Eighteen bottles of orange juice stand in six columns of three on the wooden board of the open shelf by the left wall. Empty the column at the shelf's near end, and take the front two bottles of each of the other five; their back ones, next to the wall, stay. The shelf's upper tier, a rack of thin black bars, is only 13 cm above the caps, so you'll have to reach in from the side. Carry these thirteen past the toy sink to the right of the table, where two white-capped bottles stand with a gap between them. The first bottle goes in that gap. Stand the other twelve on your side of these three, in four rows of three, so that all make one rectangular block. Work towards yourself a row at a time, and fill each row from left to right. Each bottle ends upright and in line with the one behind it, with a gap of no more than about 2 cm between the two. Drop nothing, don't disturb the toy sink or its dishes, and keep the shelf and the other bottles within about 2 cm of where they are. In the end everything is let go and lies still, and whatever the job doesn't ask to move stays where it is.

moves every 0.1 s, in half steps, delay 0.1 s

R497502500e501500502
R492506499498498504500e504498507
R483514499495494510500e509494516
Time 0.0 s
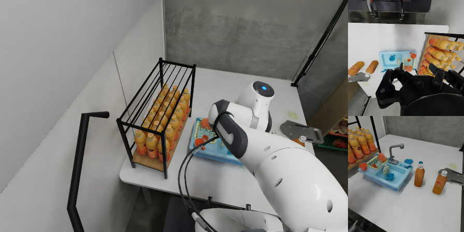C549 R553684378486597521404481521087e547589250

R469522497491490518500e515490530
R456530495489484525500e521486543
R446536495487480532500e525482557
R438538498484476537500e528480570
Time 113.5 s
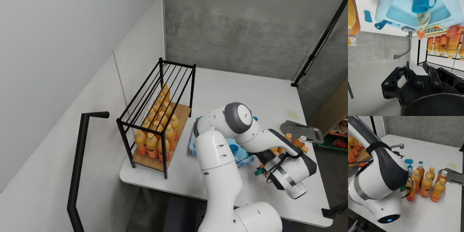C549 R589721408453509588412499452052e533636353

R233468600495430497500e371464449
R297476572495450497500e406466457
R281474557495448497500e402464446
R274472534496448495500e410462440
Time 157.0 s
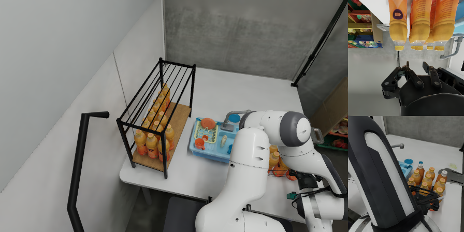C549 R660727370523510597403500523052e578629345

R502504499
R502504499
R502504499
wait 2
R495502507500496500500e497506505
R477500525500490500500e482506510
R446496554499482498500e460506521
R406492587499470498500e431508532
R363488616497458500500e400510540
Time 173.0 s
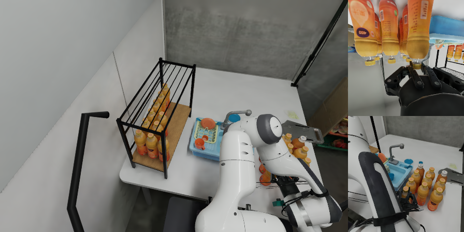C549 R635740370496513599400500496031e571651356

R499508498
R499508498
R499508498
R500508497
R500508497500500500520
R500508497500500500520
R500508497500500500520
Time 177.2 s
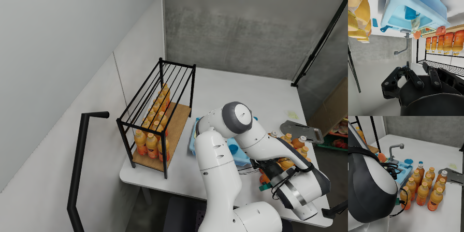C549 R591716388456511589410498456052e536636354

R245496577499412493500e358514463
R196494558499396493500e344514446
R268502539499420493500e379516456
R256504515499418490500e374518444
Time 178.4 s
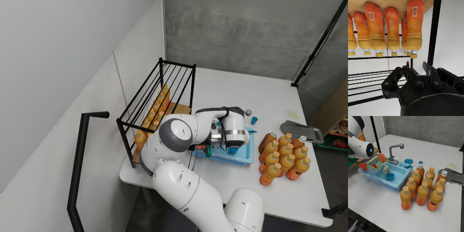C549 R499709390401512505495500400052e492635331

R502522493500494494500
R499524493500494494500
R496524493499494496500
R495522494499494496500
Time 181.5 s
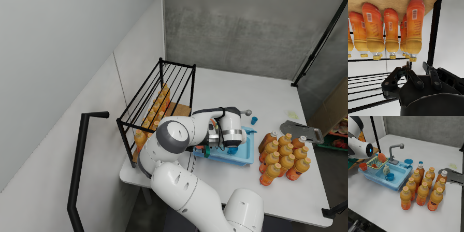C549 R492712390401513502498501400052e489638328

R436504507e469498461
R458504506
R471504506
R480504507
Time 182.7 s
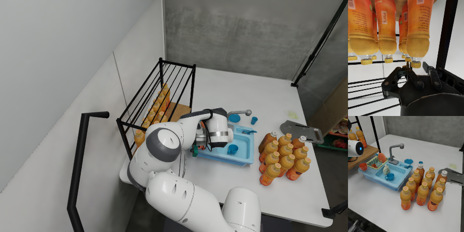C549 R482712390401513502498501400052e484637321

R503506503499500498460
R501506502499500498460
R501506502499500498460
R501506502499500498460
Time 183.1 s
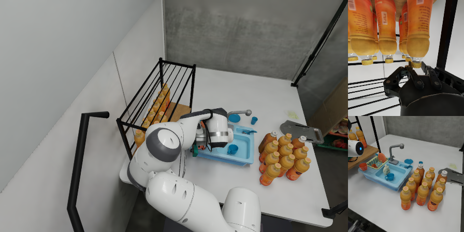C549 R482712391401513502498500400032e484637321

R500506500500498500468
R500506500500498500468
R500506500500498500468
R500506500
R500506500
R500506500
R500504500
R502506499
R502506499
R503490500
R504474499
R504474499
R504474499
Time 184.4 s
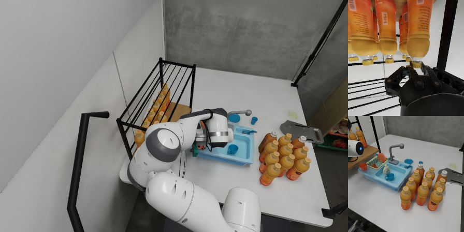C549 R482712391401513502498500400031e484637321

R504474499
R504474499
R503474497
R500474497
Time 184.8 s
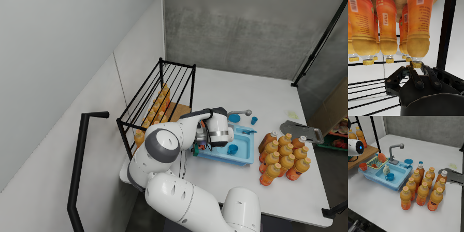C549 R483712391401515502498500400031e484637321

R496476498
R495480497
R495484497
R497486497
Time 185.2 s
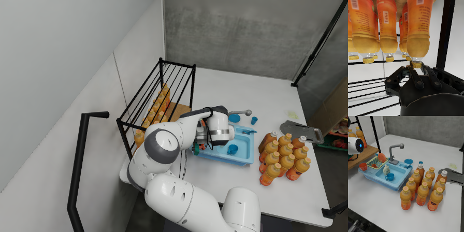C549 R483710391401515501499500400031e483637320

R499488498
R500492500
R500494500
hold
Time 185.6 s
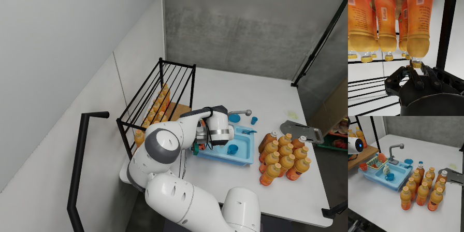C549 R482709391401514501499500400031e484636320

hold
hold
hold
hold
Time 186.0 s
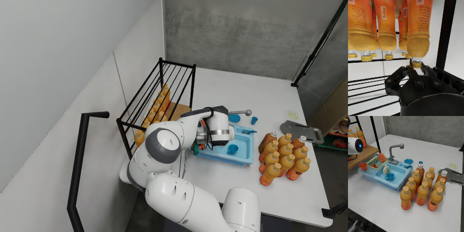C549 R483709390401513501499500400031e484636321

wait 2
R530500498502504499490
R559496492502506499490
R578494489502508499490
R593490487503512500490
R601492486504514499490
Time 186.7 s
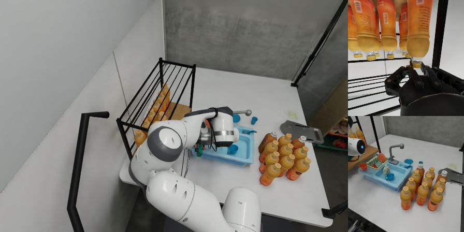C549 R491708390401513506494498400031e486636323

R602496482504514499490e512540539
R575500484506510498490e500546528
R575506481505510496490
R577512480505512493490
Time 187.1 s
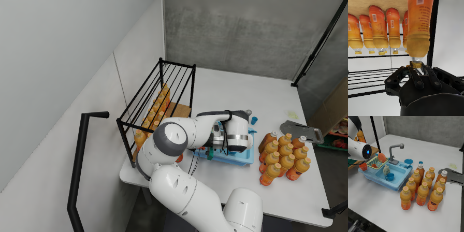C549 R504706388402511515485497401031e490637329

R588510478505514493490
R574508482505512493490
R578506481506512495490e507564536
R583508480506514495490e511572538
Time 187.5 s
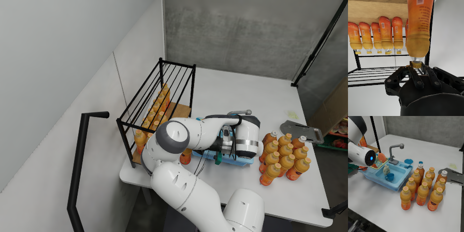C549 R517707386404512524475497403031e493641334

R591510478505516493490
R575512484505514493490
R581512484505516493490
R582510483505516493490e524580540
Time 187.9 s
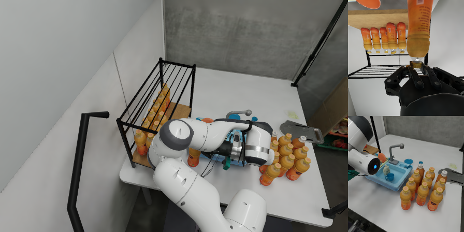C549 R527709383406512532467496406031e496646339

R593512479506518495490e530584545
R575512484506514492490
R580516480505516493490
R583516477505516493490
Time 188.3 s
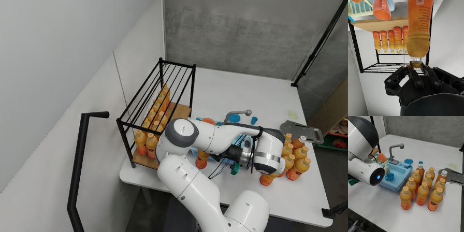C549 R538709381410512542458497409031e502652345

R590516474505520493490e548572541
R573514478505516493490e540566532
R576514475505516493490
R579516473505516493490
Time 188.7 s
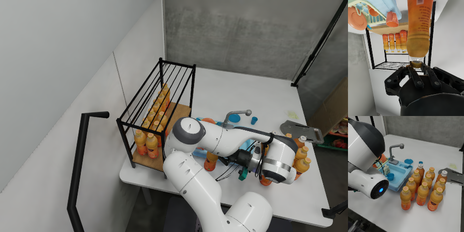C549 R551711378416513552447497415031e510657351

R586516469505520493490
R572514473505516493490
R576514472505516493490
R579514470505518493490
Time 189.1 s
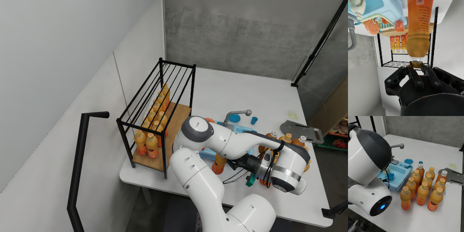C549 R561712375421513560439497420031e517661354

R588514468503520495490
R570512472503514495490
R575512468503516495490
R578514468503516495490
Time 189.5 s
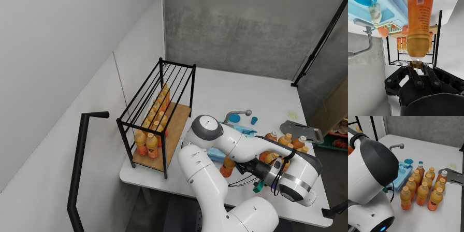C549 R572713371428513568431497428031e527664358

R587518466503518495490
R570516472503512495490
R575516468503514495490
R578516465502514493490
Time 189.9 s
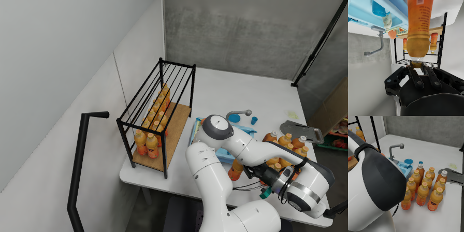C549 R584715366437513576423497436031e539666360

R586518462502516493490
R568516469502512493490
R572516465503512495490e575530499
R576516462503514495490e578528497
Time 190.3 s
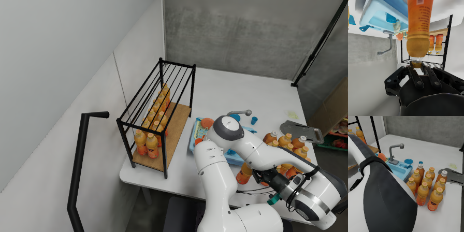C549 R595716362445513582417498444031e550668360

R584516457502516496490
R567516464500512494490
R571518463500512494490
R574520461499514496490
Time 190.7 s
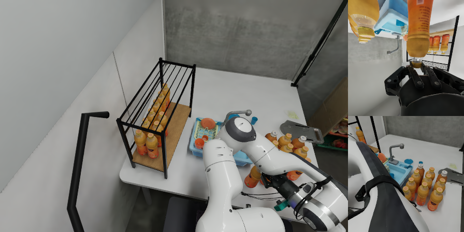C549 R606717357453512587412498452031e560668359

R583522459499516496490
R568522466499512496490
R577524467498514494490
R584526469496514495490
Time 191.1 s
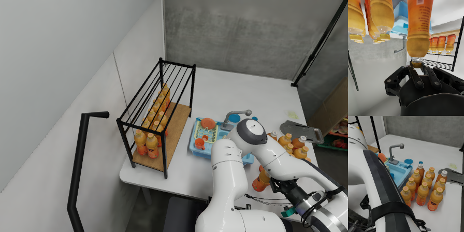C549 R615717352459512591409499459031e569668358

R592528469496516495490
R574524476496512498490
R581524481497512500490e557496478
R588526486497514500490e559488477
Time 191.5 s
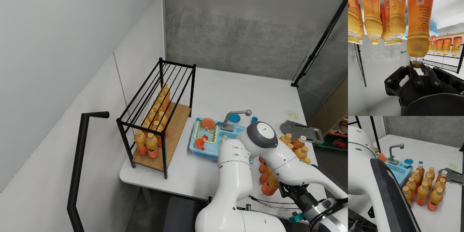C549 R625720348466513593406500466031e577668355

R599526490498516501490
R581516494501514502490
R585516504501516502490
R588520512501518502490
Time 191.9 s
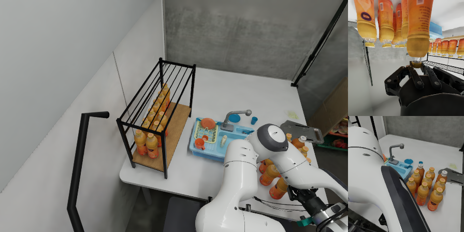C549 R638723346473515595404500473031e585666352

R594524518501518502490
R589530537503520500490
R582534551503522500490
R558540566501522502490e496458501
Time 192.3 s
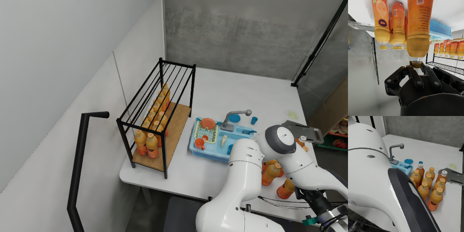C549 R649727350481515597402501480031e588663350

R535538570503518503490e484460506
R520534567503516503490
R512528555501514502490
R508528540500512500490
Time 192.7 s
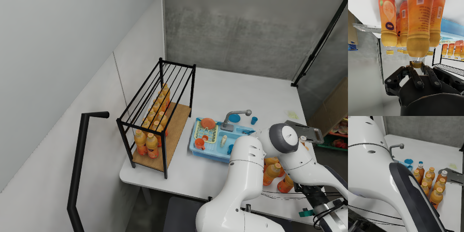C549 R653732360487513598401500487031e587658350

R505528527498510501490
R504530520498510501490
R504528515498508501490
R503528513497508500490
